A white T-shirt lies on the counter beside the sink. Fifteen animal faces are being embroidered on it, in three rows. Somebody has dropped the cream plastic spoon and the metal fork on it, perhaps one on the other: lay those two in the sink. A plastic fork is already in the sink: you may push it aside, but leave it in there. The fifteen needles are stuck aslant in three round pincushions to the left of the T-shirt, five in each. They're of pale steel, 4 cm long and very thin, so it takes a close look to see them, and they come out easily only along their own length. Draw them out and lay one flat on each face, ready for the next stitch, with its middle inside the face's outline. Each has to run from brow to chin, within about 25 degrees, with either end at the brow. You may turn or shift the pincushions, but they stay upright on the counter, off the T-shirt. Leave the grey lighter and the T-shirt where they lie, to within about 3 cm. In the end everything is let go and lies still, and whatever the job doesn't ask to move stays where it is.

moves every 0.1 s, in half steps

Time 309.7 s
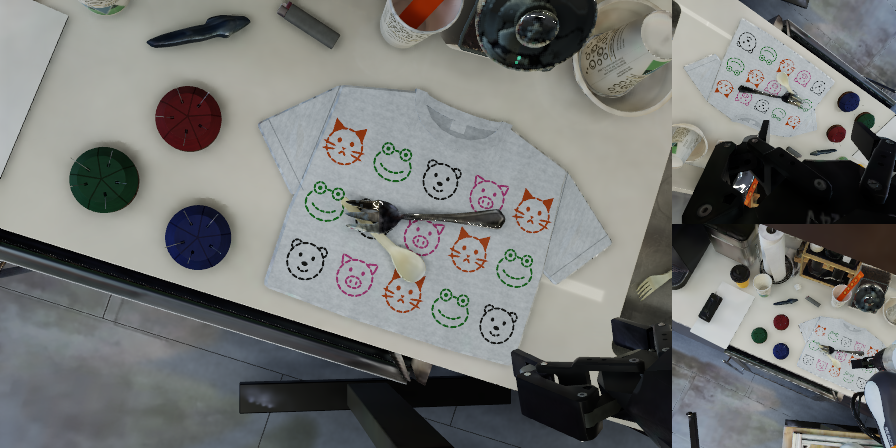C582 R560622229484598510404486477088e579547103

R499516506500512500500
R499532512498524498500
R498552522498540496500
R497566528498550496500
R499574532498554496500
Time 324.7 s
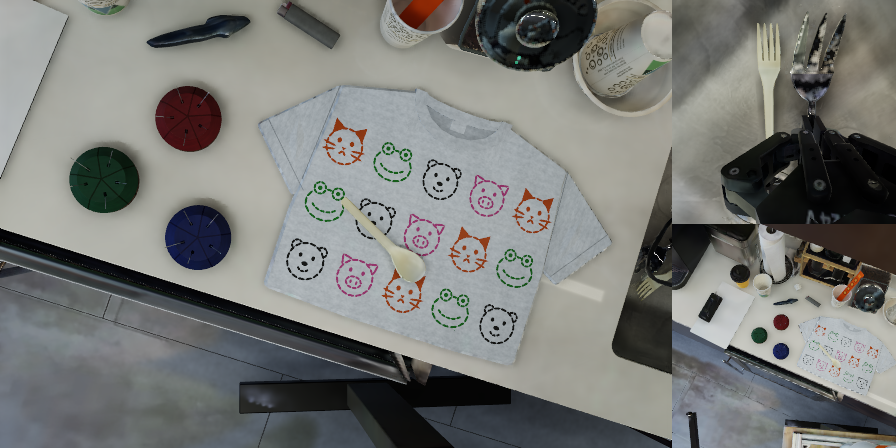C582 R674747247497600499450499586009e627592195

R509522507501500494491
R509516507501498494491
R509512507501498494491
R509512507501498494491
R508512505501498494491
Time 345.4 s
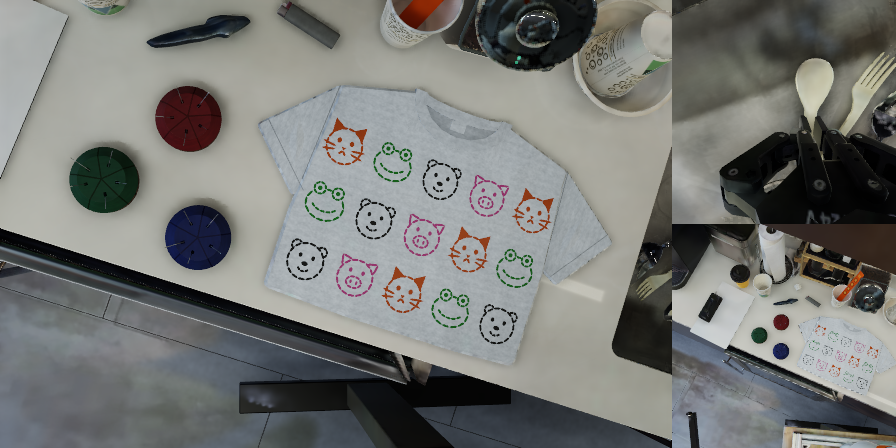C582 R684749228499600498423500563012e630592192

R509506509
R509504509
R507504507
R504502504
hold
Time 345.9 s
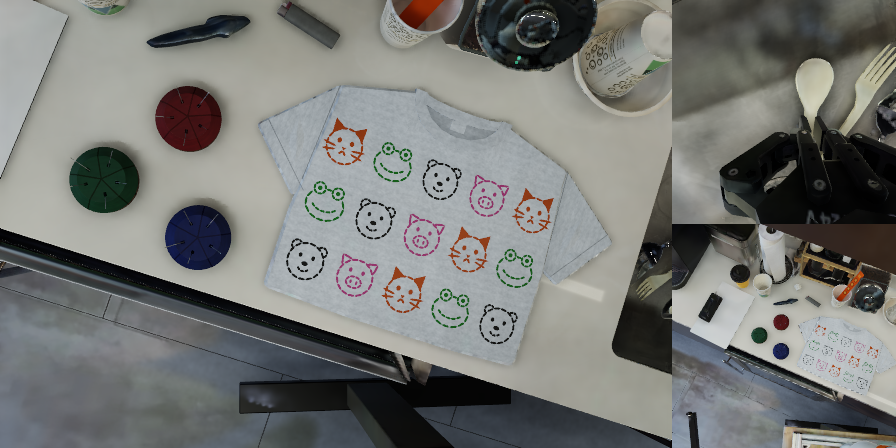C582 R685750229500600500423500564012e630593192

hold
hold
hold
R500500500500500500516
R500500500500500500516
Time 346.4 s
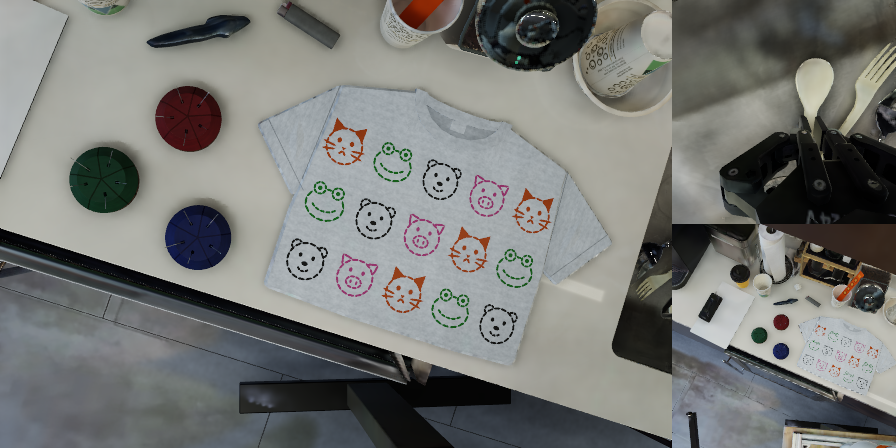C582 R685750229500600500423500564012e630593192

R500500500500500500516
R500500500500500500507
hold
hold
R500450500500500500489
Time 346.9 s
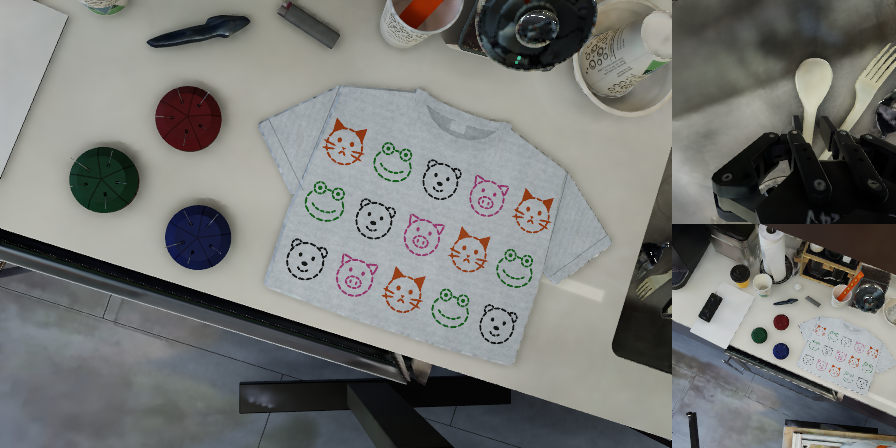C582 R685750229500600500423500564026e630591192

R500402500500500500490
R498354498500500500492
R489322489
R478356480495500506500
R468356473493500505500
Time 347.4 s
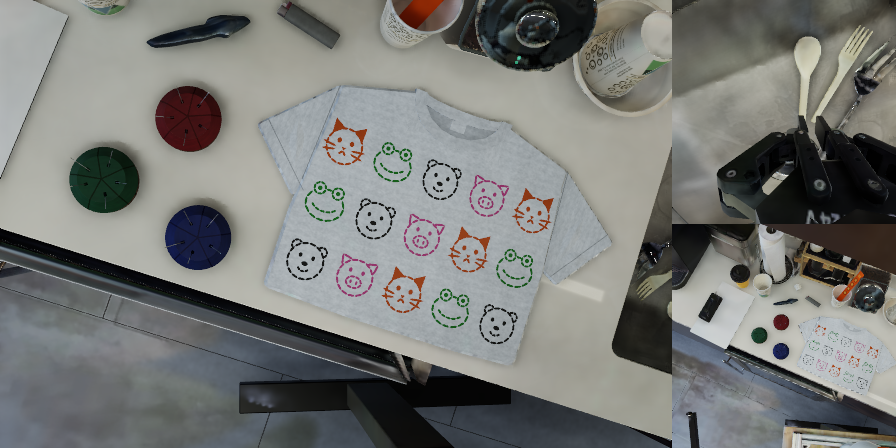C582 R689729232502600503423500564017e625578188

R464356473493498505500
R452344474494498503500
R440330478494498503500
R442370477494498503500
R412384478494500501500
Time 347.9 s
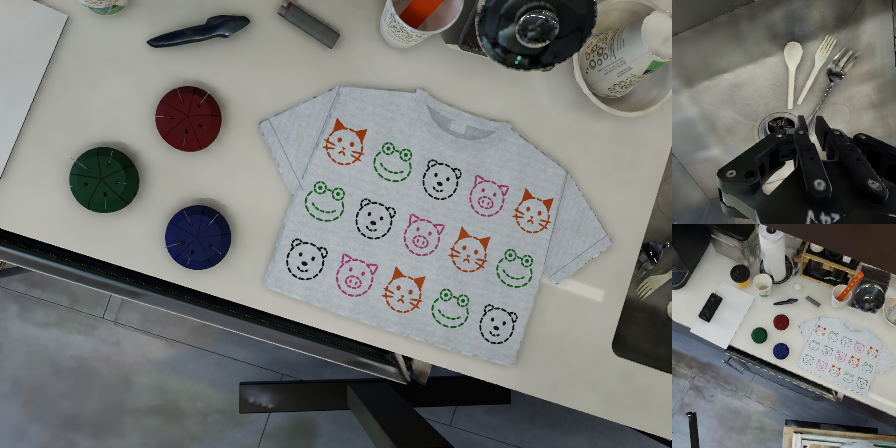C582 R686706233502600504422499563017e615563181

R388396478494502501500
R373418481494502501500
R369434482494502501500
R373448481494504499500
R400464475494504499500
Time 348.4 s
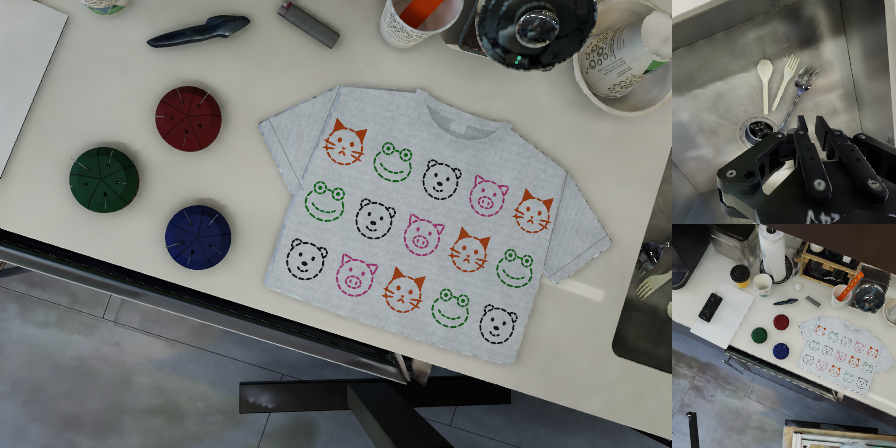C582 R666693235501600504422499563017e602551175

R404474477
R405480479498504498500
R399484485
R413486486
R411486488500502496500
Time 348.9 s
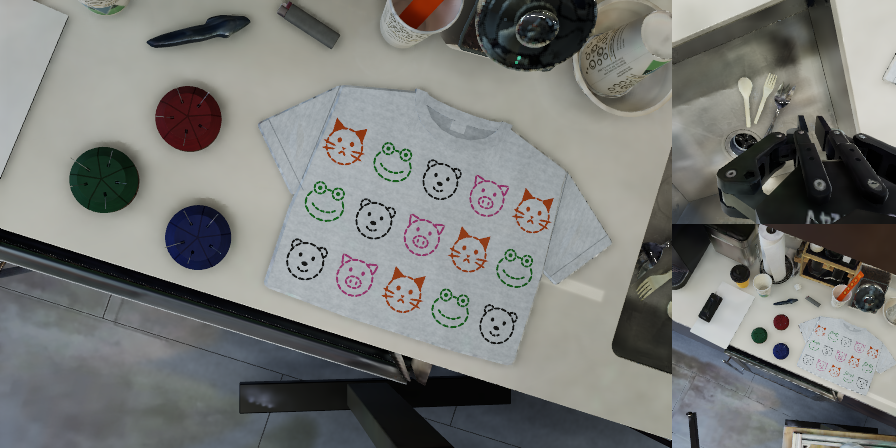C582 R651692236501600503423499563017e594546171

R407486490
R398486491501502494500
R411486490
R408484492
R406484492502502496500
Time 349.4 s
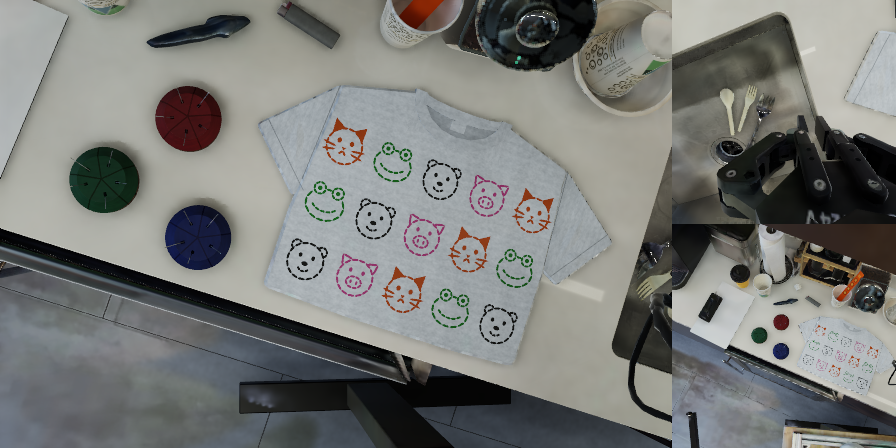C582 R635691237503600504423500563017e589544168

R400486493
R415486490
R413488490502504496500
R410486492
R400488491
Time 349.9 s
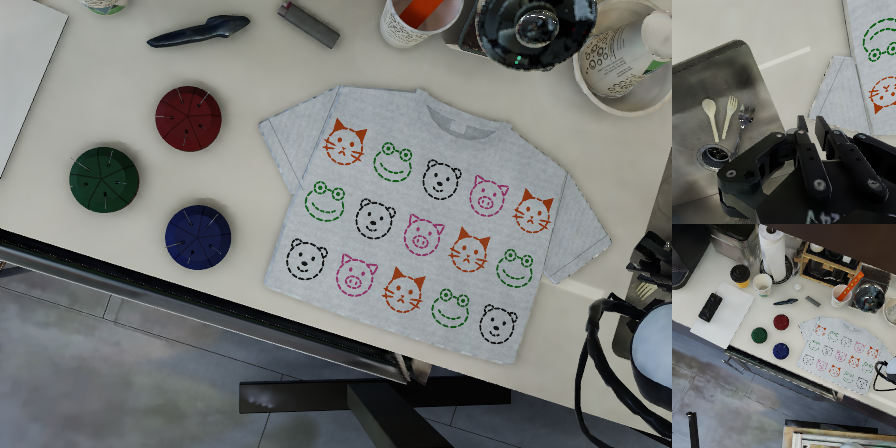C582 R620691239504600505423499564017e584542165

R415488490
R415488490502502496500
R412488492503502494500
R404488491503502494500
R417490490
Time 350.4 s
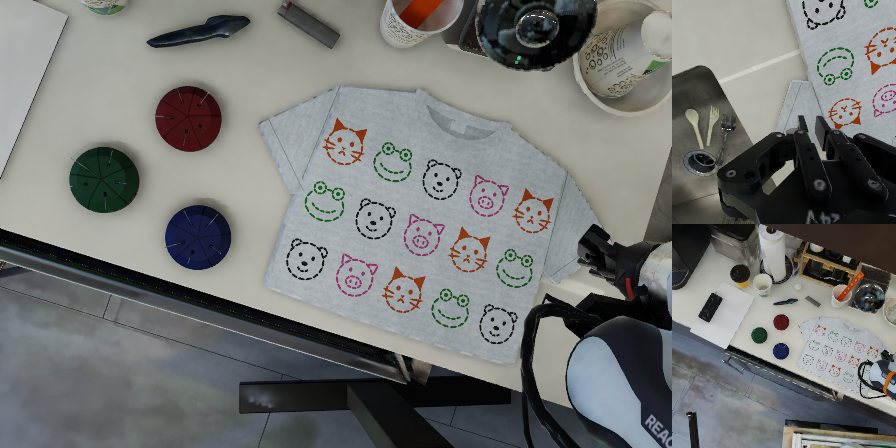C582 R603690241505600507423500564017e579541163

R417488490
R417488490502504496500
R408490494
R422490491
R421492491502502496500
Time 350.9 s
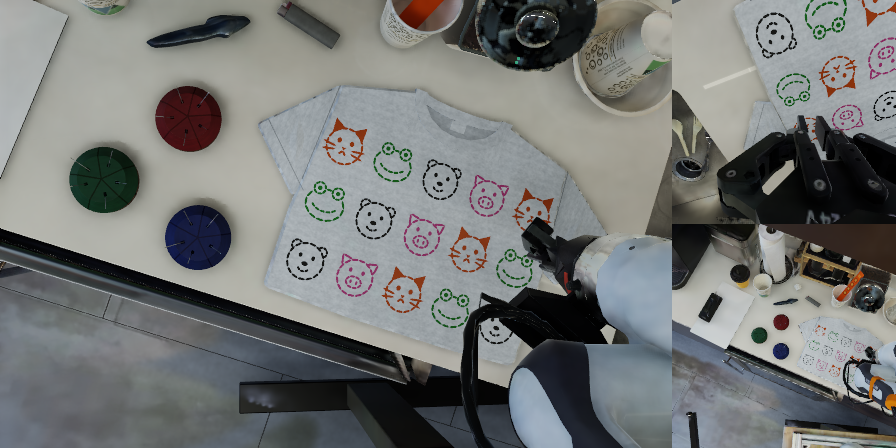C582 R589690243506600508423500564017e576540162

R419490491
R410492492503502494500
R424492491
R424492491
R424490493502504496500
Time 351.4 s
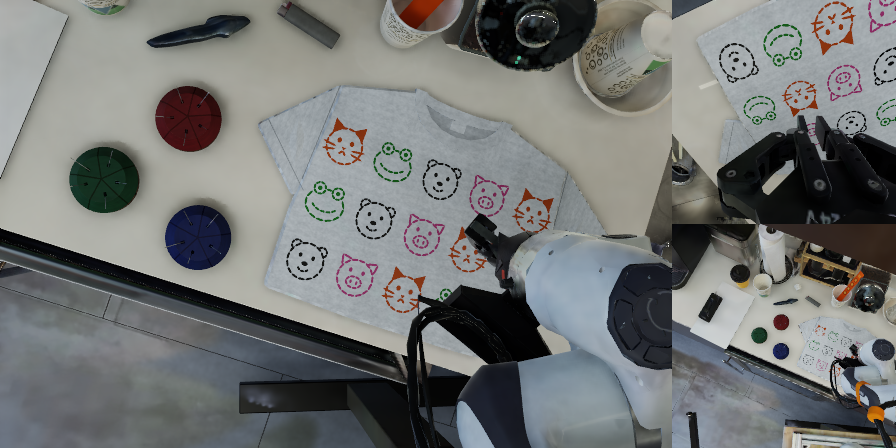C582 R572689244507599509423499564017e573540162

R416490496502504496500
R430490498503502494500
R428490500503502494500
R426492501501504494500
R417494503501504494500
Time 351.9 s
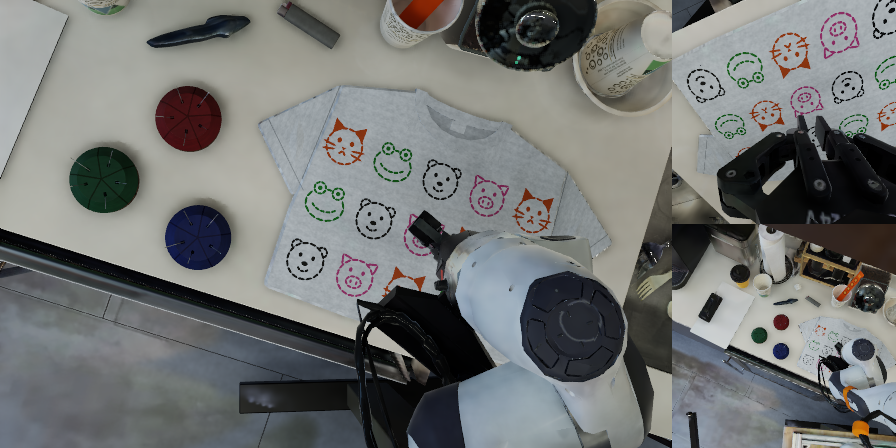C582 R556688246507599512423497564017e570540162

R432498500499504494500
R430500502497504494500
R428502502497504492500
R419502505497504492500
R432504502497502492500
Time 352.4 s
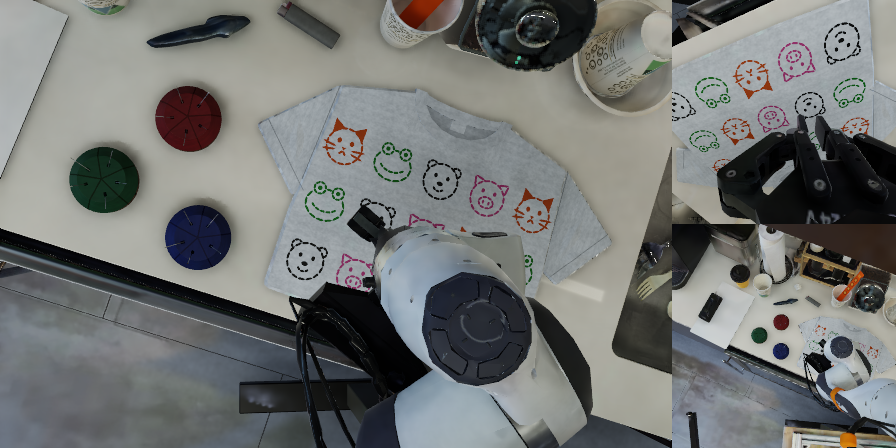C582 R540687247508599514423497564017e567541164

R431504504497502492500
R429504506499504492500
R421504507499504492500
R433504506499504492500
R431504506499504492500
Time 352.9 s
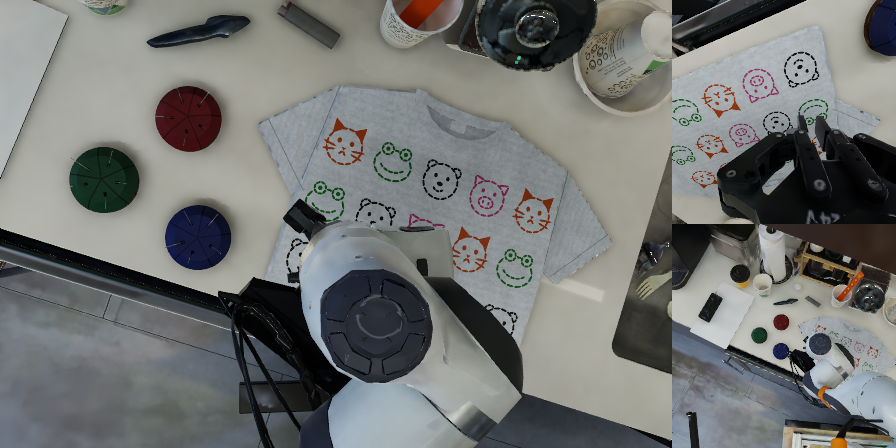C582 R525687249508599514423497564017e564543168

R429504508499504490500
R421504509499504490500
R435504508499504490500
R433504510499504490500
R433504512501504490500
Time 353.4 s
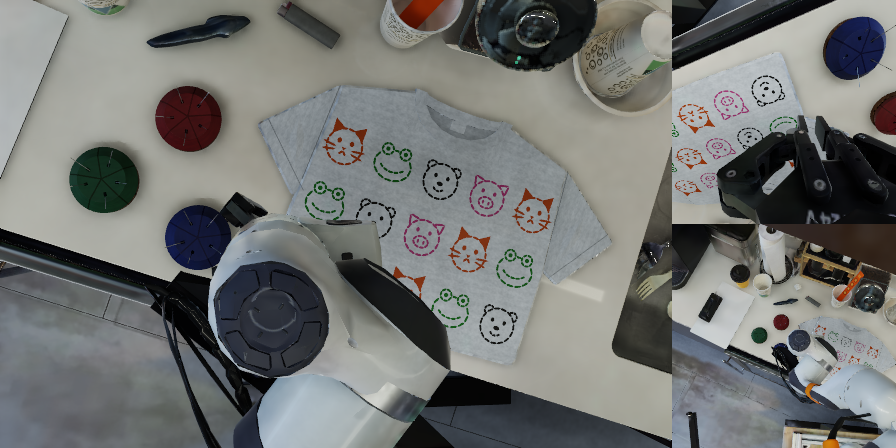C582 R510686250509599514423497564017e560545173

R431504512501504490500
R437504510501504490500
R461506507501504490500
R471506507501504490500
R477504506501502490500
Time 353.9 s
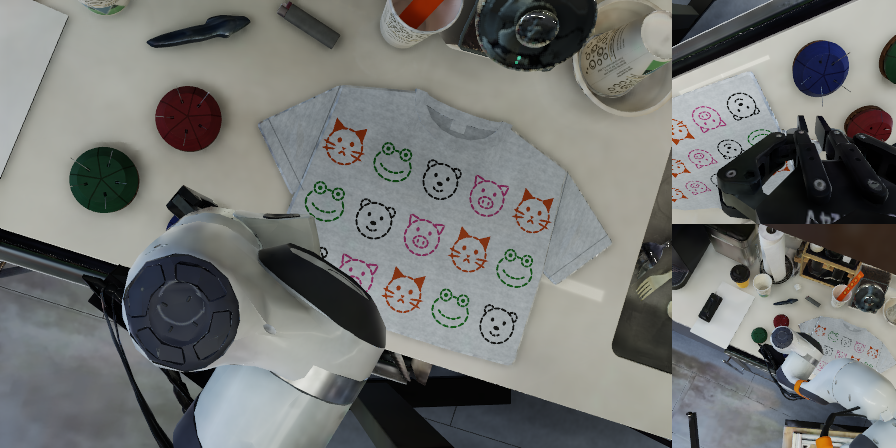C582 R498686252509598515424498565017e556548177

R479504506501502490500
R482502504501502490500
R486502505503504490500
R488502503503504490500
R490502503503504490500
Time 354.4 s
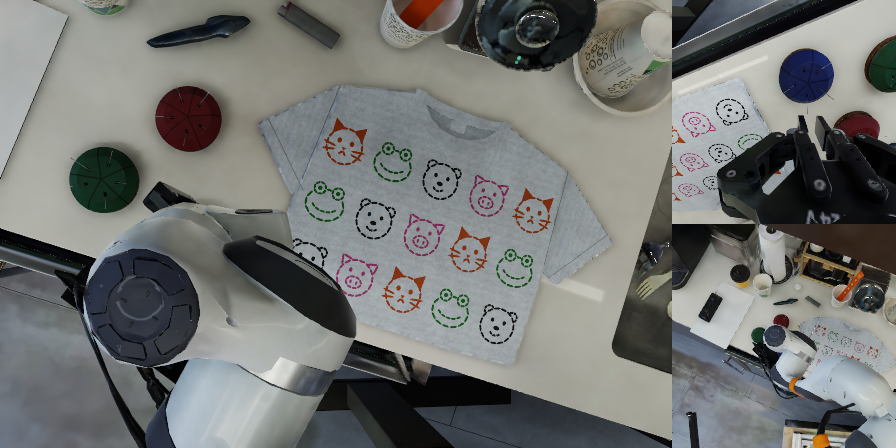C582 R493687252510598515424498565017e554550179

R492502503501504490500
R492502503501502490500
R498502502501502490500
R504502500501504492500
R508502499503504492500
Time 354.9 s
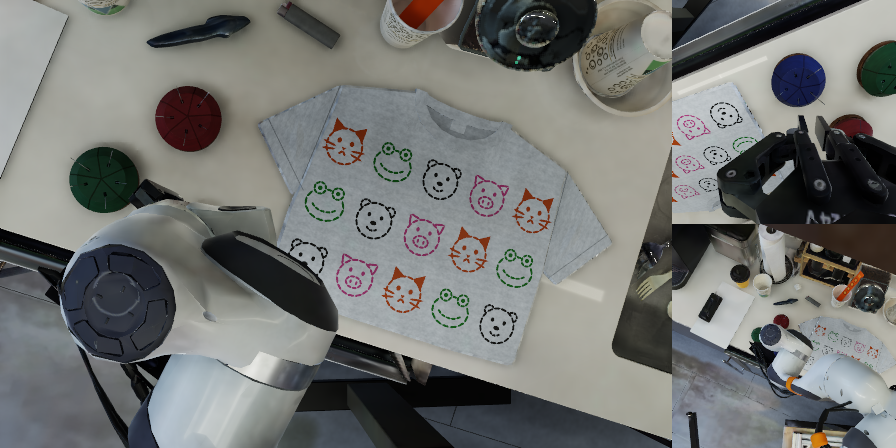C582 R490687253510598515424498564017e553551181

R510500499503504490500
R512500499503502490500
R512500499501502490500
R510500499501502492500
R506500501
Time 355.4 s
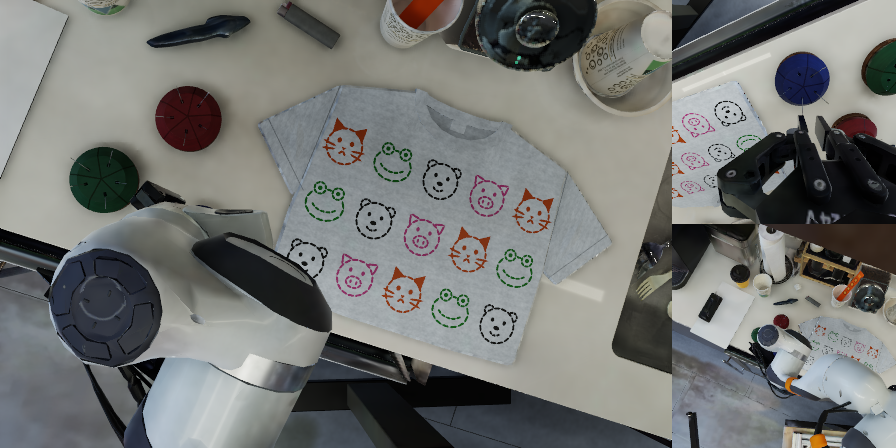C582 R491687252513598515424500565017e553551180

R504500502
hold
hold
hold
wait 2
R504520502
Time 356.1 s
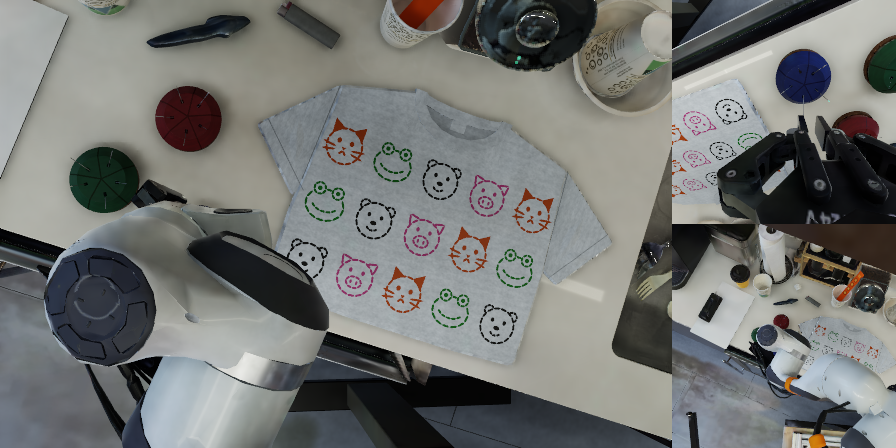C582 R491687253515598515424501566017e552551181

R508534505
R506540505
R501542506
R495538508501502506500
R493532507501502506500
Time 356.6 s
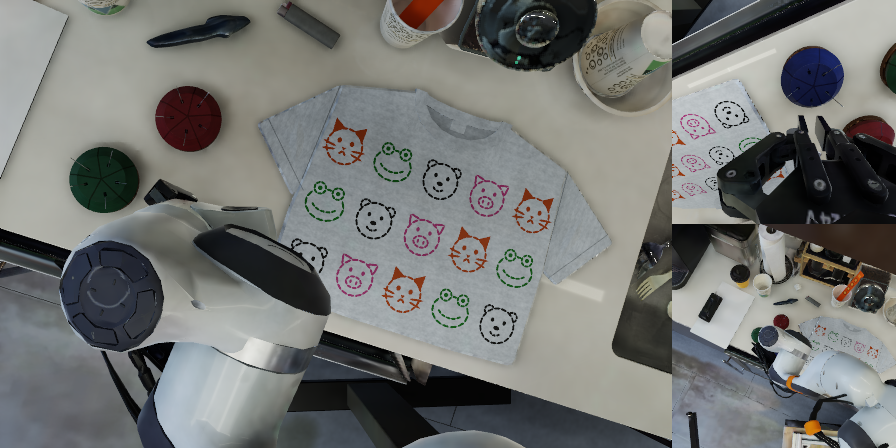C582 R494693253517597515425503566017e551554184

R493526507501500506500
R491522507501500506500
R491520507501500506500
R491520505501500506500
R491520505501500506500
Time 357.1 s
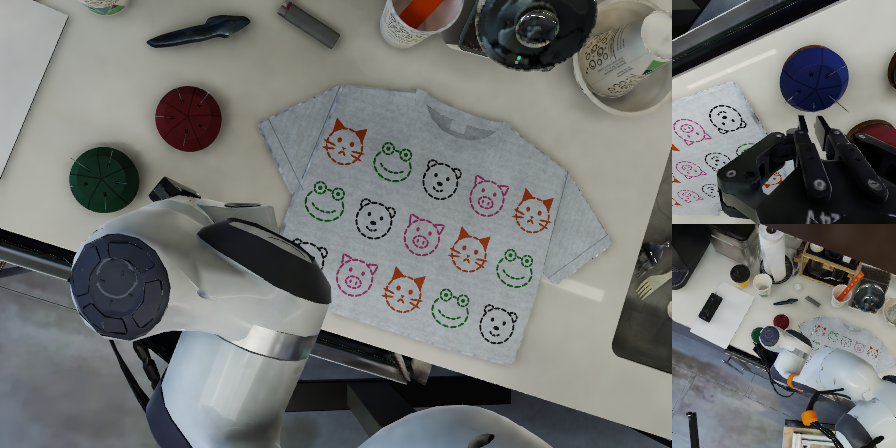C582 R494697254517598514425503566017e550556186

R492514503501500506500
R492510503501498506500
R490504503503498506500
R490502503503498506500
R490500501501500506500
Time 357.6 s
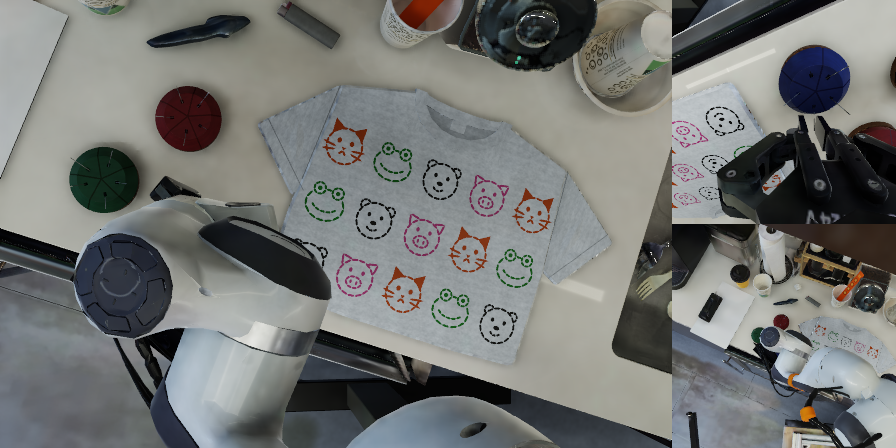C582 R494699254516598515425502566017e550557187

R492500501501500506500
R494502499
hold
R500502496
R503500494
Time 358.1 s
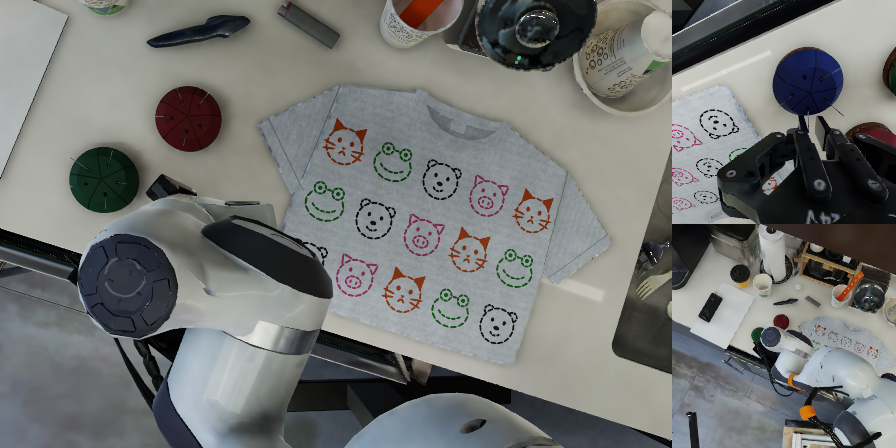C582 R493699255514598516425500566017e550557188

R502500496
R502498496
R502498498
R502498498
R502496498
R502496500
R502496500500500500483
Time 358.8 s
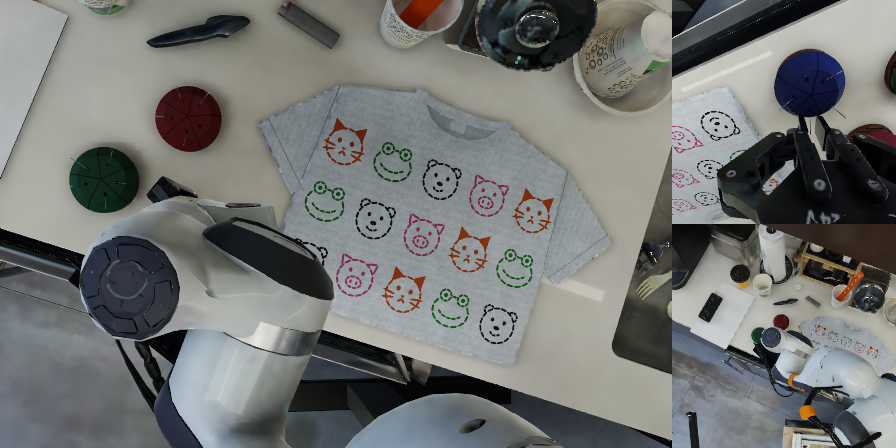C582 R493699255514598515425500566016e550557188

R502496500500500500483
R502496500500500500486
R502496500500500500495
R508488503
R515480507
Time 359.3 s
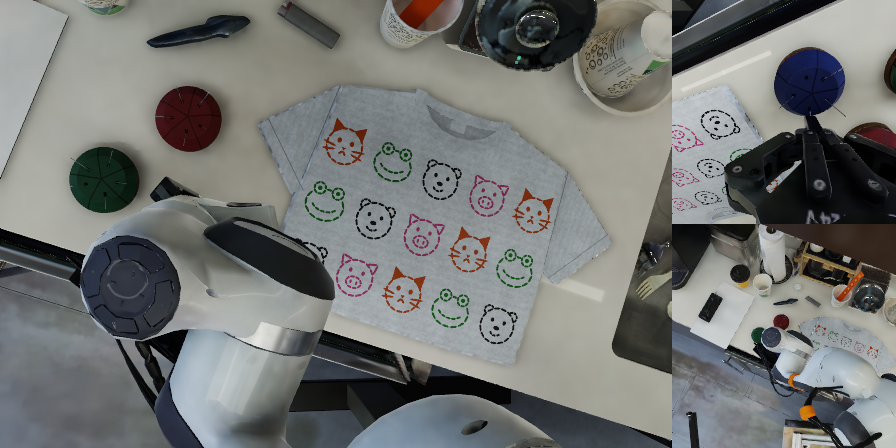C582 R494699255514598516425500566002e550556187

R521472512
R525468512
R534452505
R542436498494494501498
R562446479490490503498
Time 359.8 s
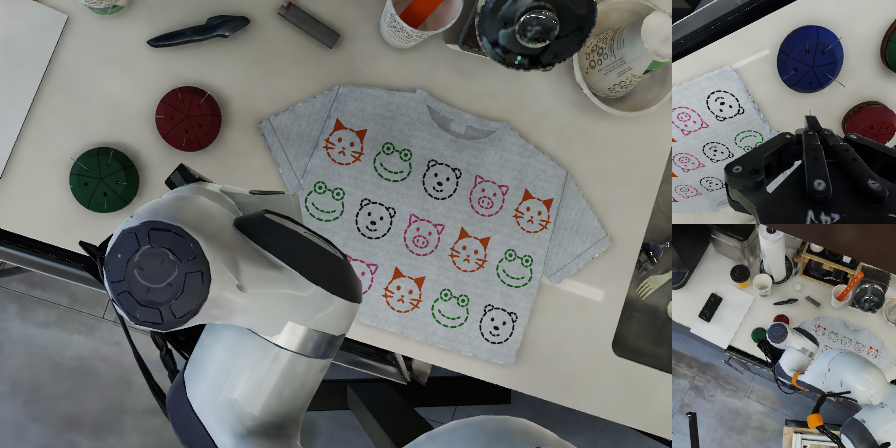C582 R498692258512598516426498567002e554553183

R579460465488486505498
R590478456488484505498
R593492452487484507498
R591500450487484509498
R589504452487482509498
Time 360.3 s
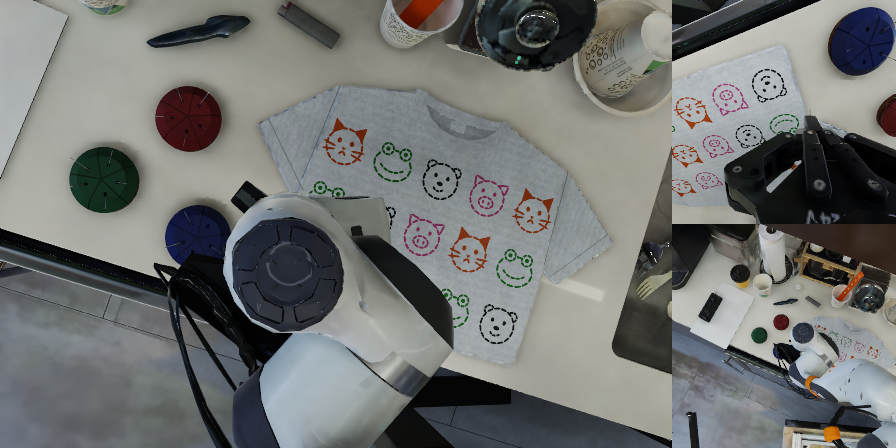C582 R515689252508599509422500562002e561546175

R587506454487482509498
R587506454487482509498
R584506455487482509498
R582506457489482509498
R582506459489482509498
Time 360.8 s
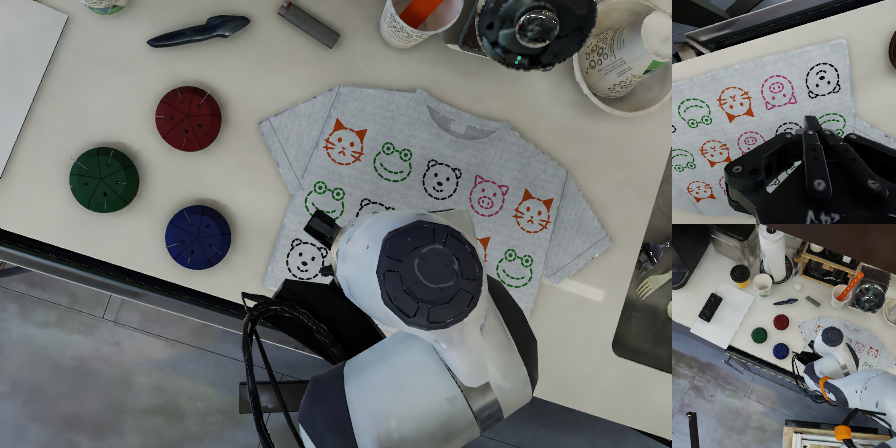C582 R532691244502600501417501556002e566543170

R582506459489482509498
R582506459487482509498
R582506461487482509498
R582508461487482509498
R584508459485482509498
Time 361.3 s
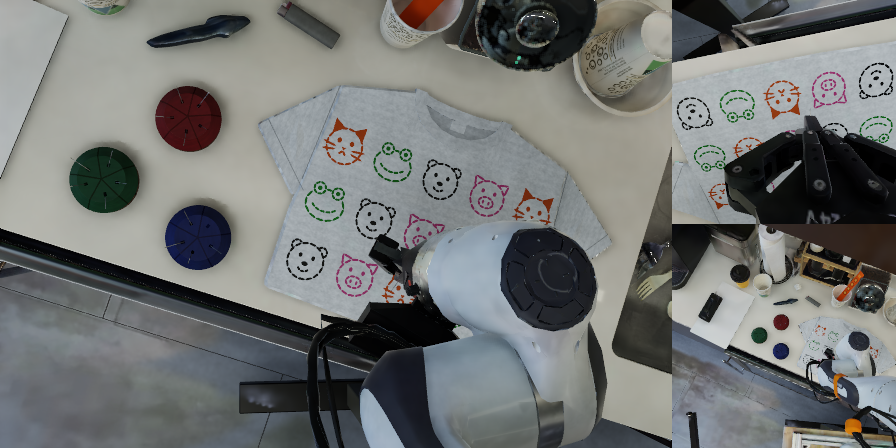C582 R549693237497600494413500549002e569542166

R584506457485482509498
R584506457483482509498
R582504457483482509498
R582504459483482509498
R582504459483482509498
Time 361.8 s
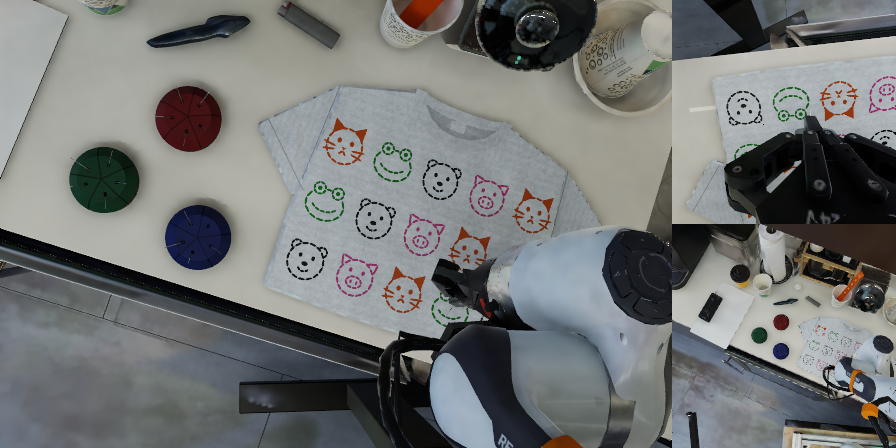C582 R566696230494599485409501542002e573541165

R578510461483482509498
R571514464483484507498
R561518469485484507498
R550520476488486505498
R536518483490488505498
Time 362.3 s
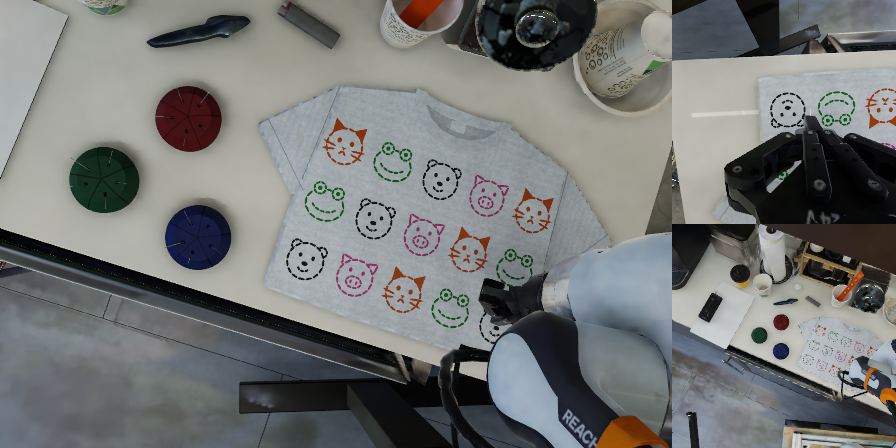C582 R579698224492597479407500537002e576542166

R523524488490490503498
R517526493492490503498
R512528497492490503498
R512528501494492503498
R514528505496492504498
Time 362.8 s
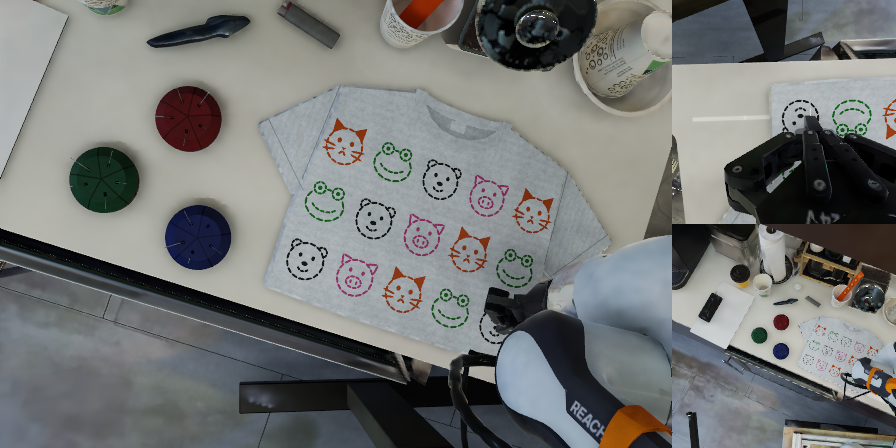C582 R581701221491597476407501536002e578543169

R513528509498492502498
R513530511498492502498
R511526513498492502498
R509522513498494502498
R509516515498494502498
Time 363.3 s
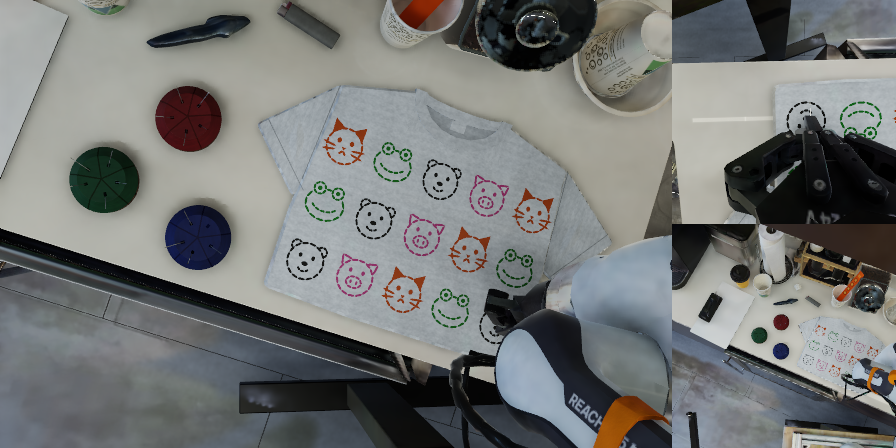C582 R583704220491596475406501535002e579544172

R507512515498494502498
R507510515498494502498
R507510515498494502498
R505510510498494502498
R503508506
